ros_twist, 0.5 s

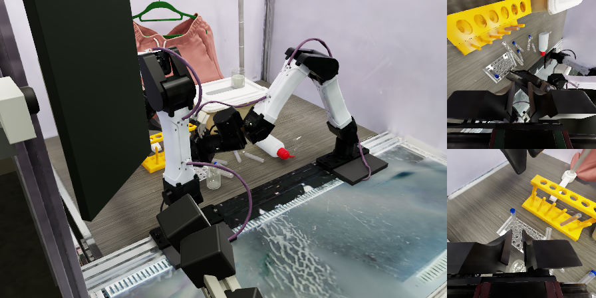R 195 195 88, 72 62 -32, 66 -75 3, 24. L 253 225 192, 7 -72 -69, -21 -69 70, 32. Camera -684 659 723, 71 -48 -52, -57 -82 0

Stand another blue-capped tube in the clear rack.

right_twist: {linear: {x: 0.006, y: -0.098, z: -0.015}, angular: {x: -0.28, y: 0.36, z: -0.04}}
right_gripper: {position: 0.024}
left_twist: {linear: {x: -0.013, y: -0.033, z: 0.002}, angular: {x: 0.01, y: 0.02, z: -0.10}}
left_gripper: {position: 0.032}
